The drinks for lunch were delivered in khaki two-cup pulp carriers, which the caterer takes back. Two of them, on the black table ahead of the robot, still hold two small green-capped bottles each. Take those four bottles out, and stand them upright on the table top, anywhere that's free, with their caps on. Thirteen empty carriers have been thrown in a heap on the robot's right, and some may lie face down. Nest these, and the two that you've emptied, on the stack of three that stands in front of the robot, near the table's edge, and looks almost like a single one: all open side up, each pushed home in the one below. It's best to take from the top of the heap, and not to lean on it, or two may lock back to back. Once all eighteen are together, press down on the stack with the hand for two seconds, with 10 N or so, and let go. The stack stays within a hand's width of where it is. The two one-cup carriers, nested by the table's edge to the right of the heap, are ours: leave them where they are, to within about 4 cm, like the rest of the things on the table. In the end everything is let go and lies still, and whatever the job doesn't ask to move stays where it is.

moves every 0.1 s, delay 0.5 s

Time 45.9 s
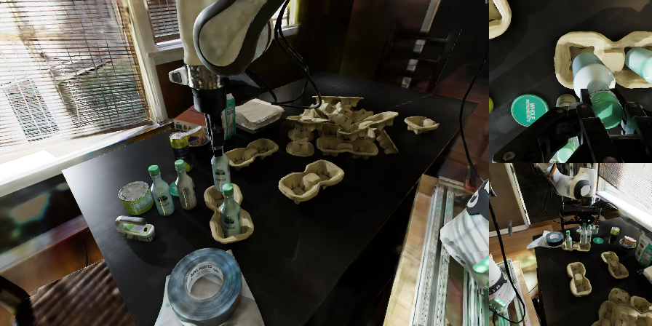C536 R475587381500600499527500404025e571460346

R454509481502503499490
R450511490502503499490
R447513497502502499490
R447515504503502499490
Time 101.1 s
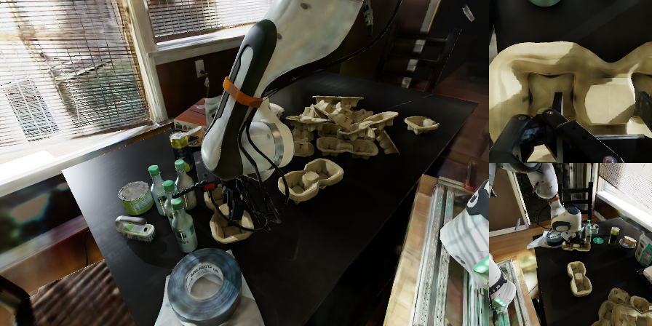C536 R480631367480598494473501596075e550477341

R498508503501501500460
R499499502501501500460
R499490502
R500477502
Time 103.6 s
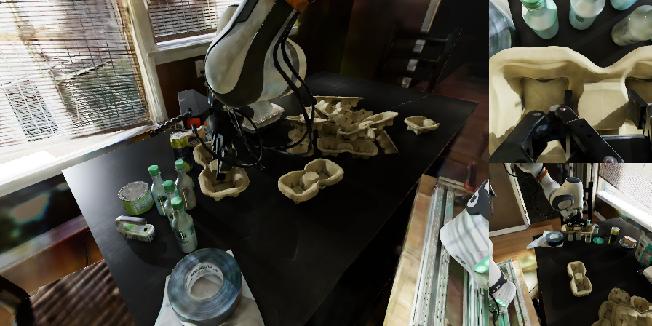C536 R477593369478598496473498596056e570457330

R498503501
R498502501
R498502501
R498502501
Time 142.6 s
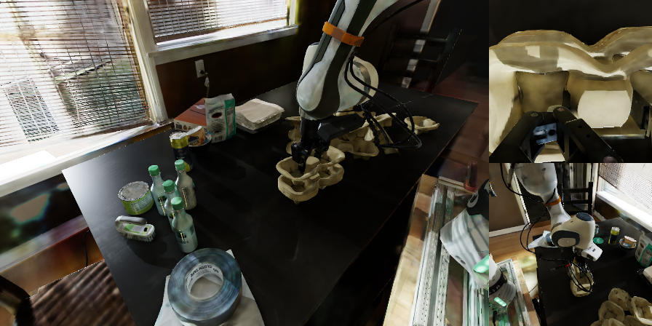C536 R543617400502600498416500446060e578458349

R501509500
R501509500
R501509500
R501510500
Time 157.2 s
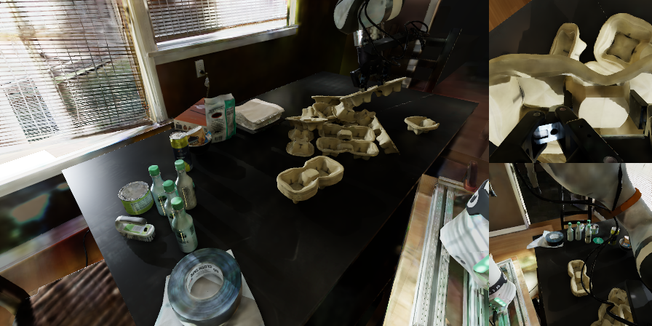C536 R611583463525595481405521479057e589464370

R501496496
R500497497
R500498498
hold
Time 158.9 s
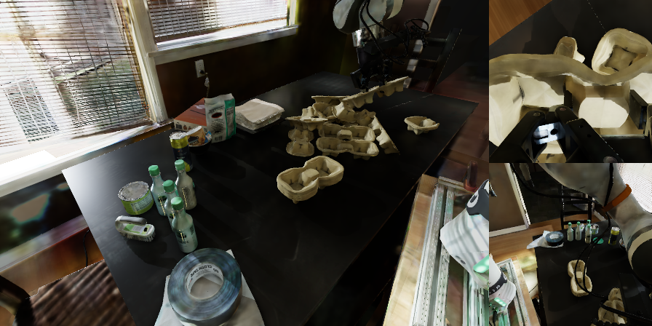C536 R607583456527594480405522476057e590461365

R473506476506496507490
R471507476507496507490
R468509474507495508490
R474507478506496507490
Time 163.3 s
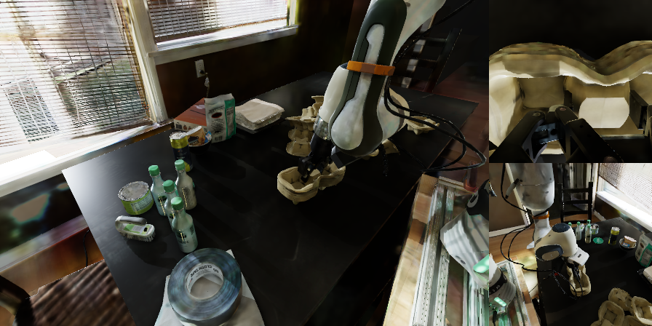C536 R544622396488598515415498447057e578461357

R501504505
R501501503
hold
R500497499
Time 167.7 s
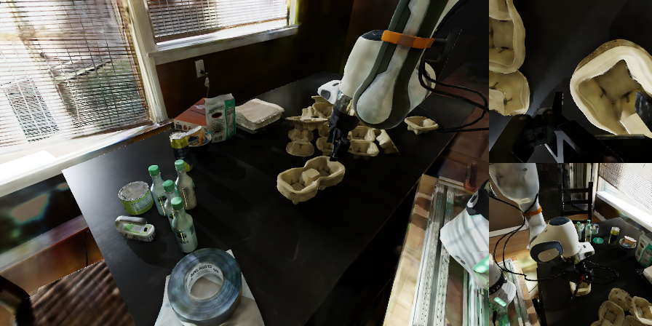C536 R561607409496597525493525403074e587452344

R518499532506473487500
R518499533506473487500
R517499533506473487500
R517498533505472487500
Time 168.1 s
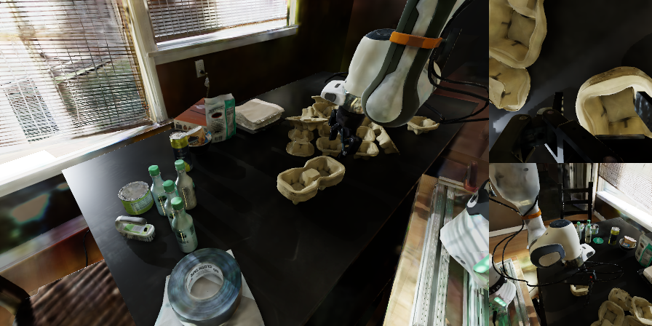C536 R566607413498597526520526406074e587452345

R517498533505472487500
R518498533505473487500
R520498533505473487500
R520498533505473487500
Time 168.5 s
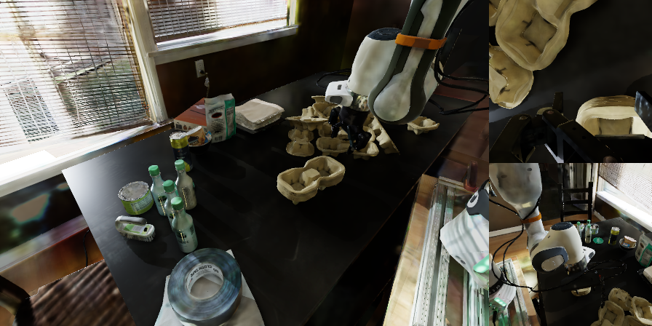C536 R572607419502596529549524416074e586453346

R520498533504473487500
R520499532504474487500
R515499528504480490500
R514499525504482491500
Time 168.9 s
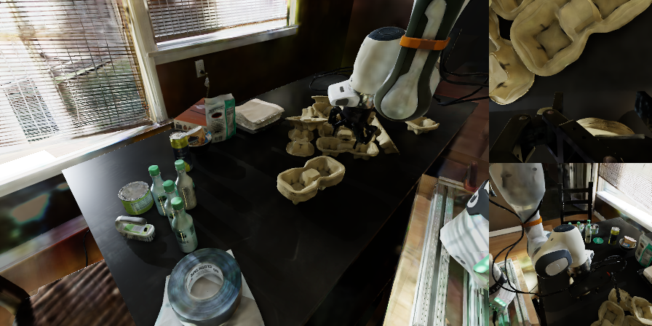C536 R576606424504595531571519432074e584454348

R512499523503483491500
R511499522503484492500
R510498522503486493500
R510498522503486493500
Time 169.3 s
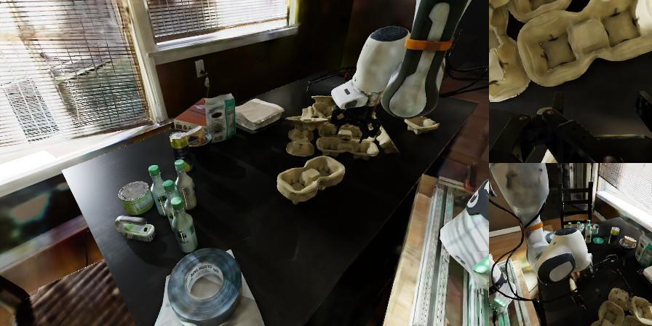C536 R581606429507594534586512451074e583456350

R511498521503487493500
R511499521502487493500
R509499519502489494500
R507499517502491496500
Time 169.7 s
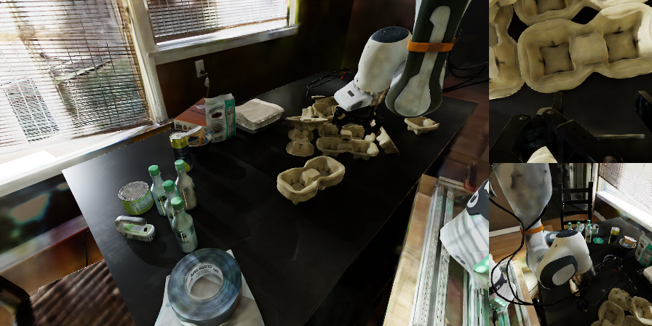C536 R583606431508593535592507461074e581457351

R504499515502494497500
R503499513502495498500
R502499512502496498500
R503500512502496498500
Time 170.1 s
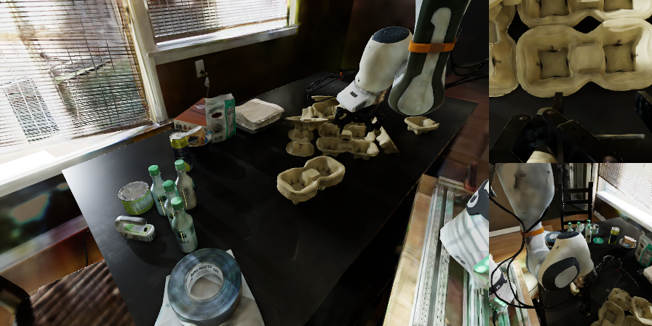C536 R586606434510593536596501472074e580458352

R503500511502497499500
R503500508
R502500504
hold
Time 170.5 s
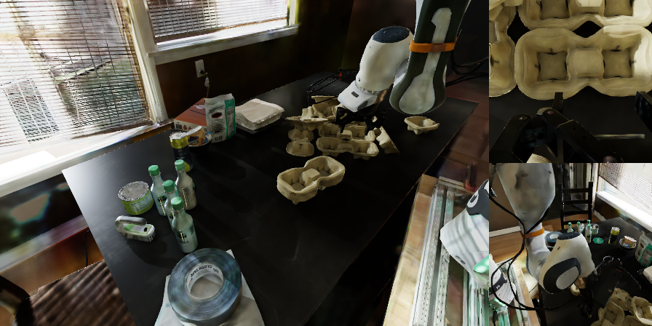C536 R586606434510592537597500474074e580458353

hold
R498500499
R498499499
R498499499
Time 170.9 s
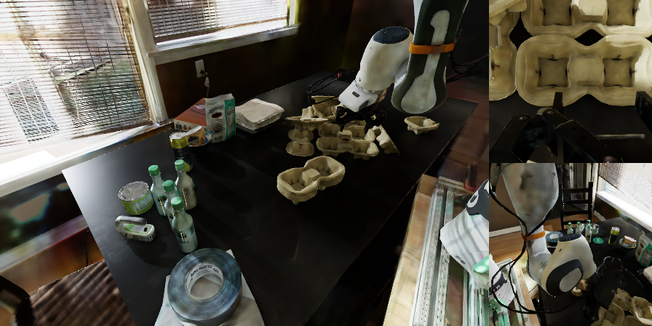C536 R587606437510592539598499478074e578460354

R498499499
R498499499
R498499499
R498499499
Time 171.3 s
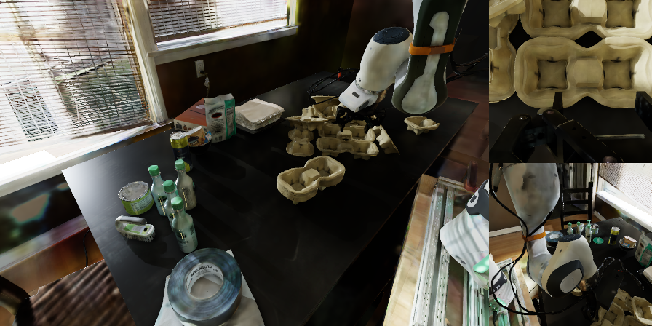C536 R587606438510592539597499478074e578460355

R498499499
R499499499
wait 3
R501509504
R502519509
R504533515
R507544521
R509548522
R509553524
R509556525
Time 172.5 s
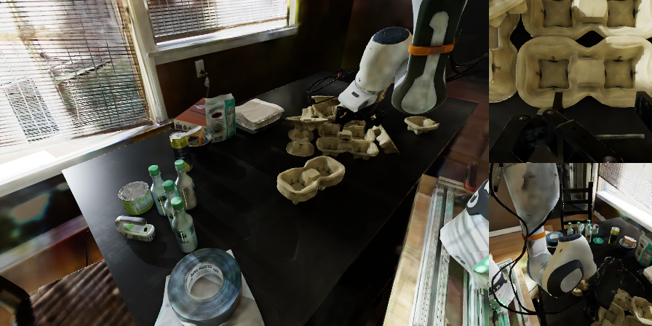C536 R586606438509592539597500478074e577462356

R506545520
R506541517
R505537515e490537526
R505535515e495534525
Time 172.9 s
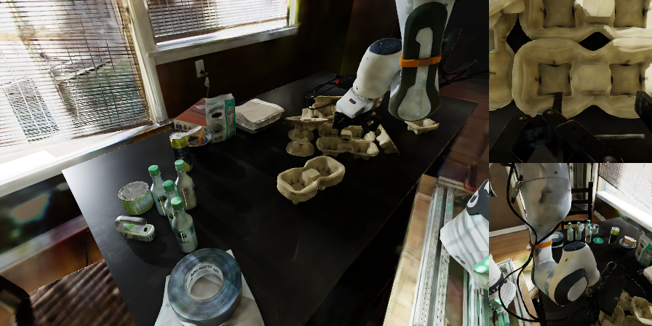C536 R588615442509592538598500478074e572469364

R505534514
R506526510
R506519507
R505514505
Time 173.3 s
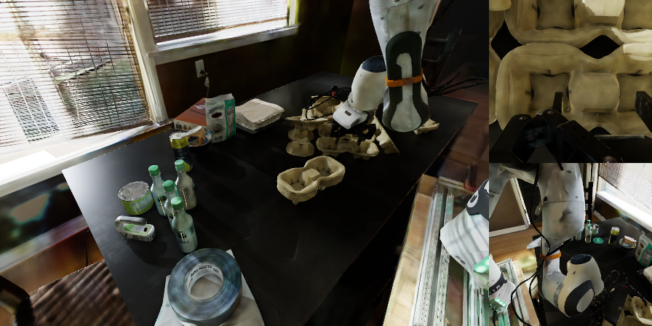C536 R589625447510592538597499478074e567480371

R504511503
R504510503500500501460
R504509501500500501460
R503507501500500500460
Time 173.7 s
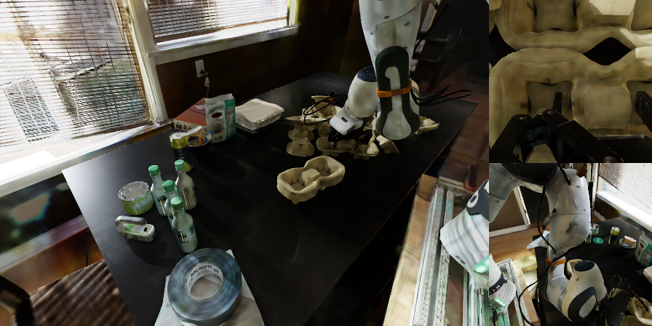C536 R589631449510592538597499477074e566485375

R502504501500500500460
R501504499500500499460e503500502
R501504499500500499460
R501495497499500499460
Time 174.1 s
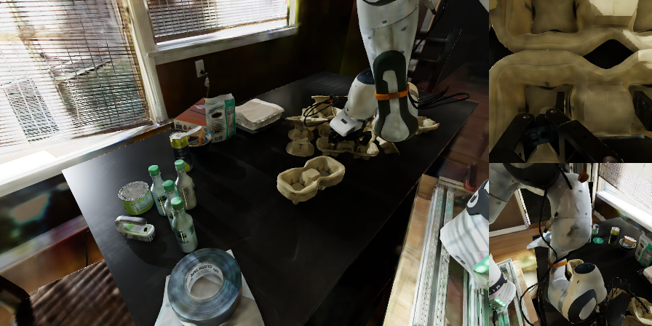C536 R589633450509592538597500477060e566487377

R500500500500500500490
hold
hold
hold
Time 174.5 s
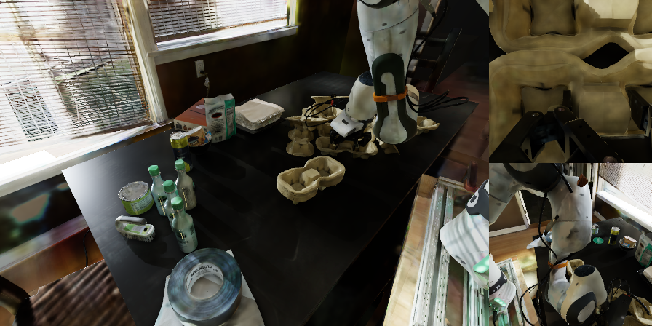C536 R590633452509591540597501477059e566488378

R500490499
R500481499
R500467498
R500454496
R499440493
R500431487
R499430483
R498432479
R498451477497500500490
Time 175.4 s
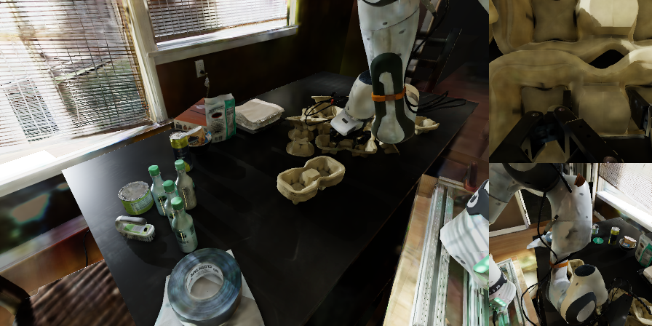C536 R589630454508591542597502478058e568484376

R499468476497500500490
R500484477497500500490
R501492479497500499490
R502495482497500498490
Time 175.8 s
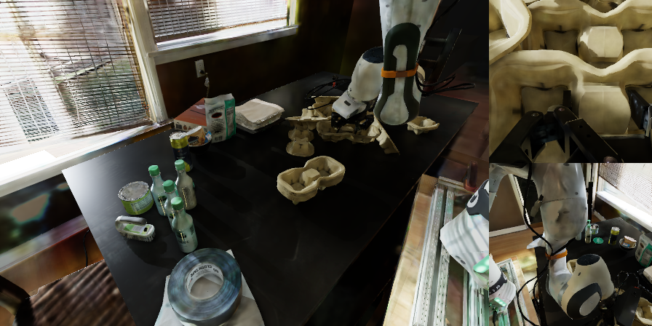C536 R590616456509590543597501478058e575473371

R502494485497500498490
R500493488
R500493492
R500495496
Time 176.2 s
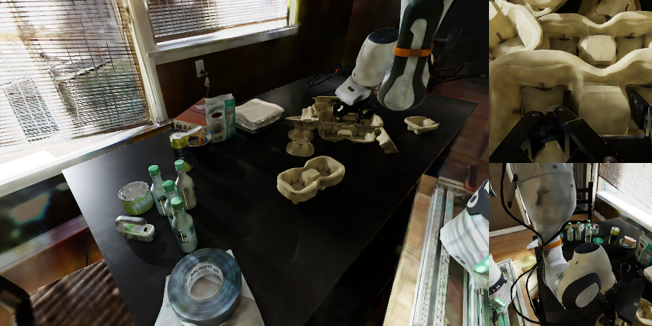C536 R589607454507590542597503477058e582464365

R500498498
hold
R500502501
R500502502
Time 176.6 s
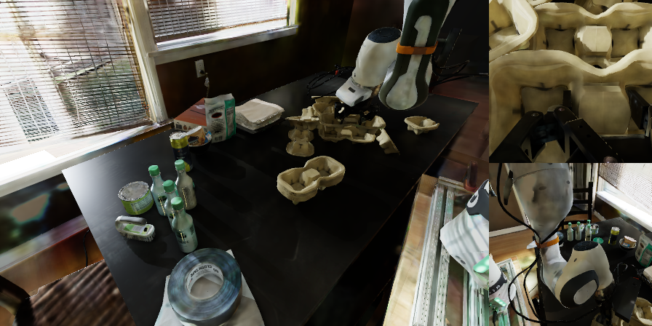C536 R589606451509591540598500478058e583462363

R500502502
R500502502
R500502502
R500502502
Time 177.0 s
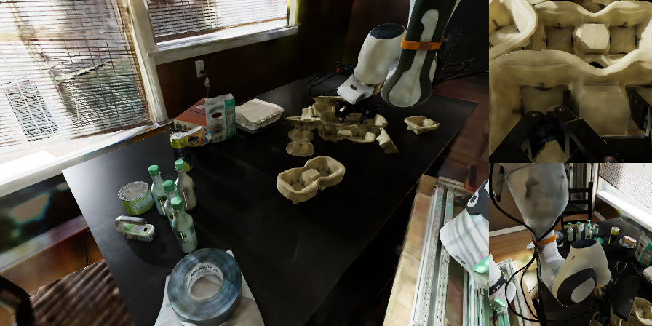C536 R589605450509591540597501478058e585460362

R500502502
R500502502
R500502502
R500502503
R499501503
R499501503
R498500503
R498500502
hold
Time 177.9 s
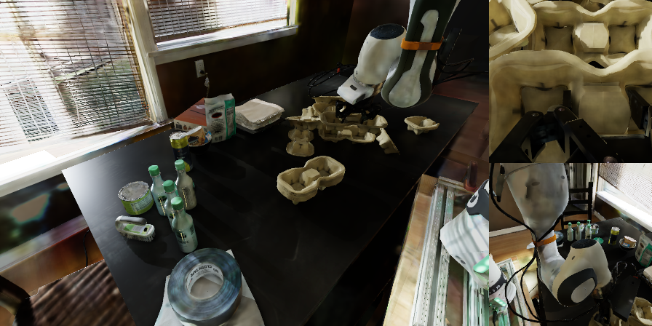C536 R590605449509591540597500477058e585461362

hold
hold
hold
hold
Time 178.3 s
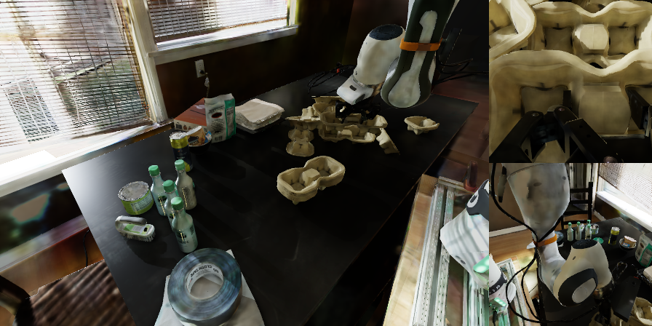C536 R589605450509591540597500477058e584461362

R497500495499505502490
R493500490498511504490
R489499484496517506490
R487496481494522507490
R485493478494525508490
R485490476494526508490
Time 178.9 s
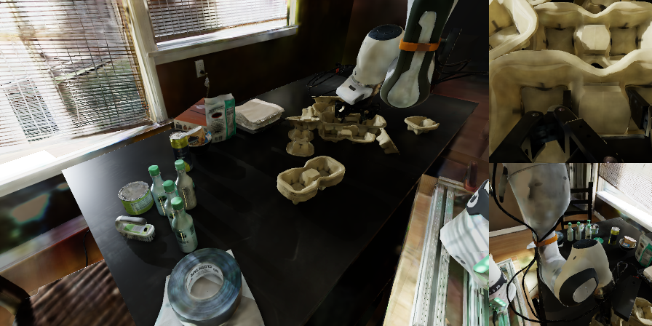C536 R589605450509591540597501477058e584461362

R485489474494527508490
R486491470493527507490
R486492468493527507490
R486493467493527507490
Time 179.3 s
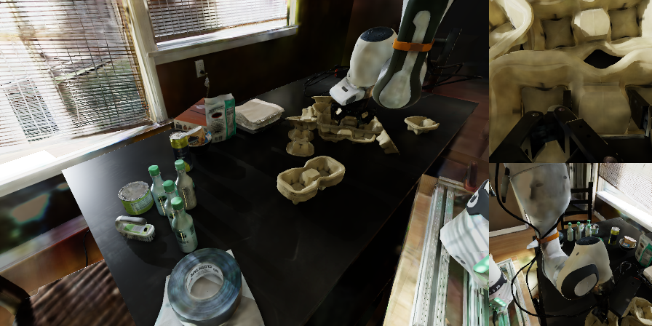C536 R585608447512593534591504459058e586460361

R487493467493527506490
R486493467493527505490
R485493467493527505490
R484493467493527504490
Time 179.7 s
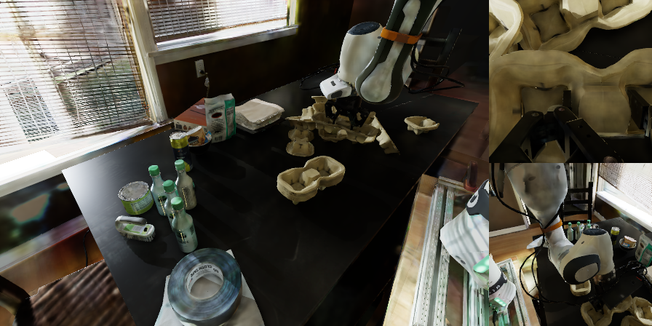C536 R580606443514595528579506439058e588457358

R483493468494528503490
R483493469494528503490
R482493471494528502490
R482494472494527502490
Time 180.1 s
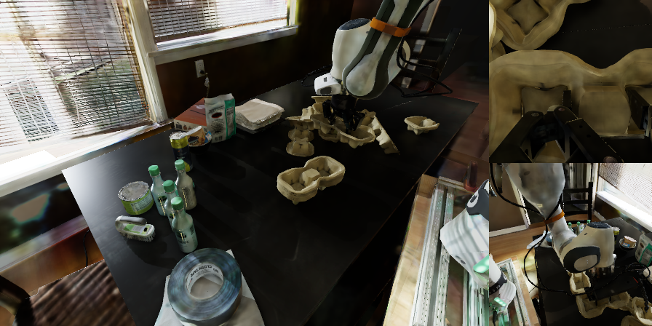C536 R575606435516597518556506418058e589456355

R482494472494527501490
R482494472494527500490
R482494472493528500490
R481493472494528499490
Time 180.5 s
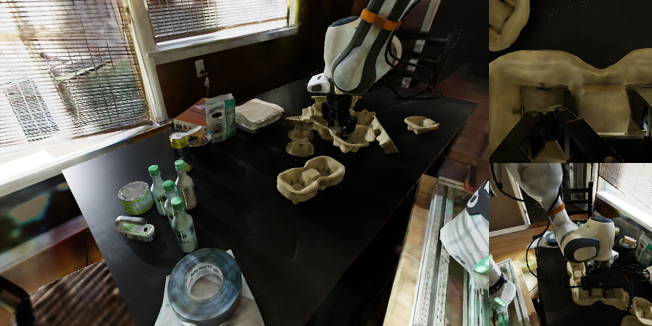C536 R570605428518598509531503405058e588455352

R481494473494528499490
R481494472494527498490
R481495472494527498490
R481496472494527497490
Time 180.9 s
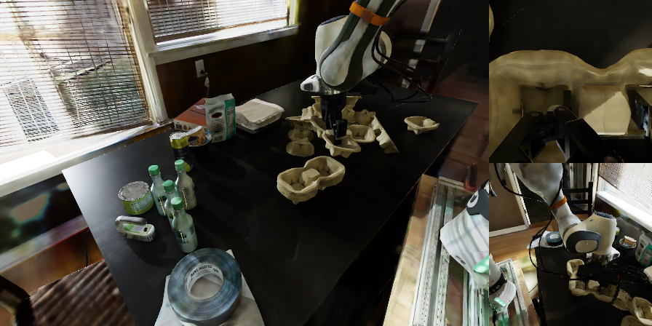C536 R566605422519598501508500400058e587454351

R481496473494527496490
R481497473494527495490
R480498474494527495490
R480500474494527494490
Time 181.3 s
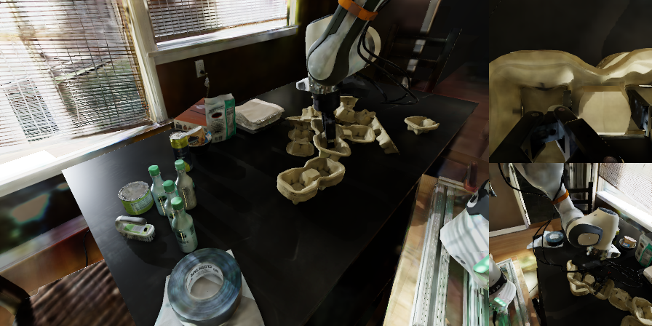C536 R560604415521597491477496403058e586454349

R481501475494527493490
R482502476494527493490
R483503478494526492490
R484503480494526492490
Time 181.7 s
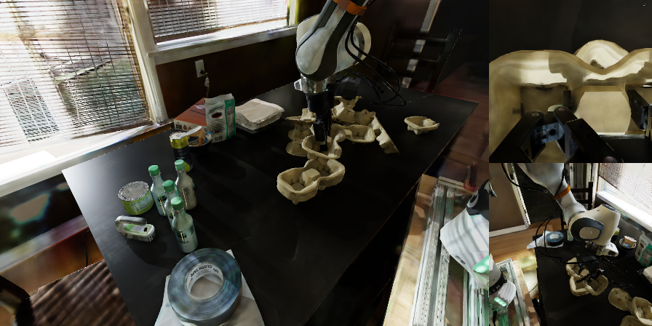C536 R555602408522596482451495413058e584455348

R484507480495522493490e486510508
R483510479495519494490
R486521482495513496490
R490531486496508498490
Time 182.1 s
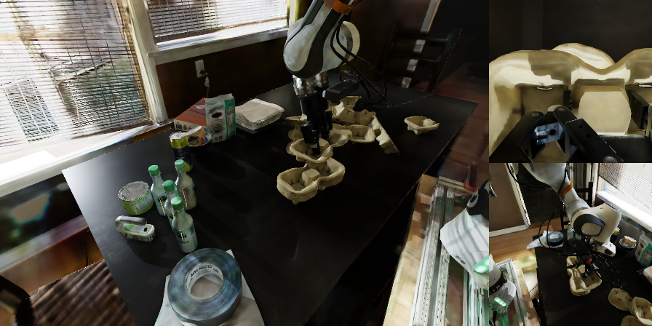C536 R551602403523594474432497427058e581456348

R495533492496504500490
R497533496497503501490
R498530499498502502490
R497526499498501502490
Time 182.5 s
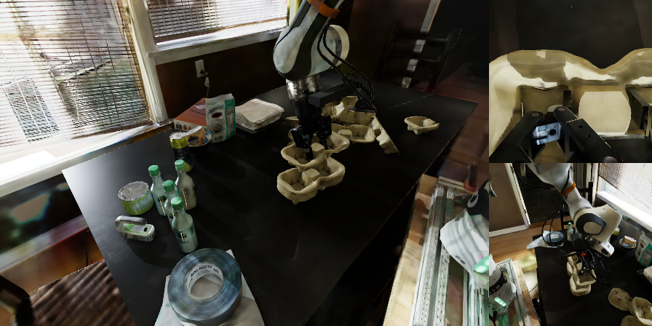C536 R547604398524592468418501443058e577458349

R497522499498501503490
R496519499498501503490
R496516499498500504490
R496511500498500504490
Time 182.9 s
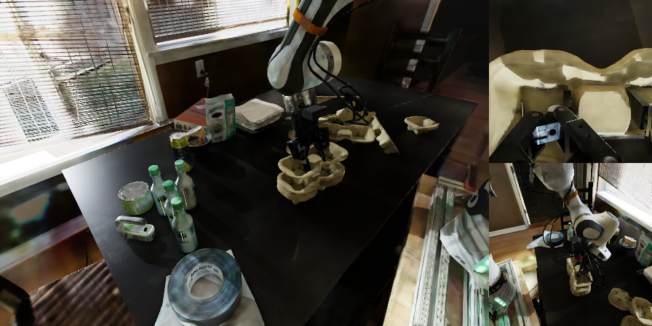C536 R546612395525590465416503446058e572462352

R496510499498500504490
R497510499498500504490
R497512499498500504490
R497512499498500504490
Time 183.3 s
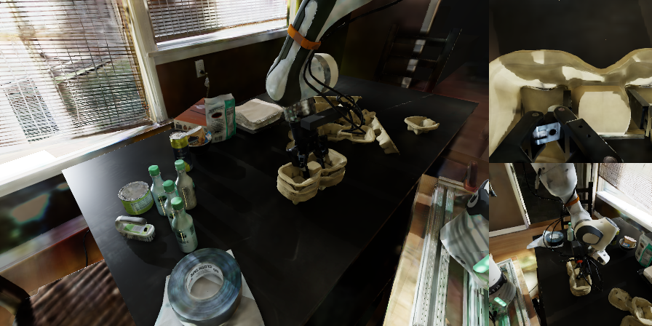C536 R547619395526590465415504447058e568466354

R497510499498500504490
R497508499499500504490
R497506499499501504516
R497505499499501504516
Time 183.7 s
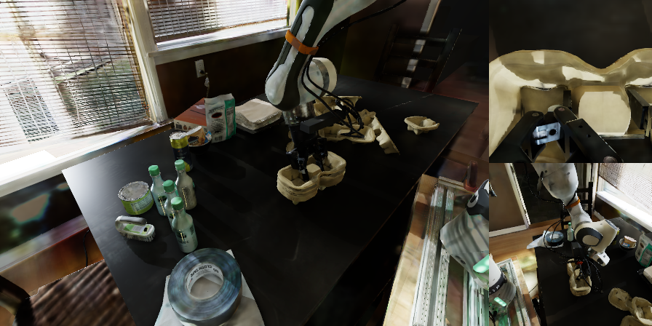C536 R547621395526590465415504447058e567467355

R498505499499501503516
R498505498498500503509
R499504498498500503500
R499502499
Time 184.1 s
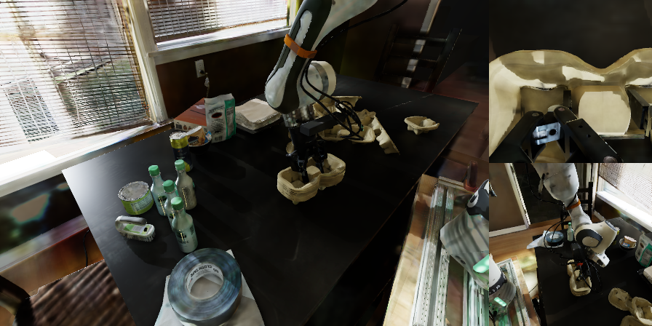C536 R547622395526590464415503447058e566468356

hold
hold
hold
hold
